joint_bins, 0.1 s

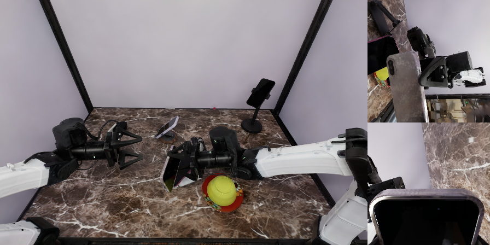R joints 58 96 52 22 -24 85, 220 31 169, 16 93 -34, -14 -32 -94, 76. L joints -25 64 30 23 56 -75, 223 146 232, 16 -98 -11, -8 -12 99, 94. Camera -144 5 660, 76 0 -65, 0 -100 1

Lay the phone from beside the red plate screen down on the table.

125 128 124 150 124 132 97 128 131 127 137 130 121 254
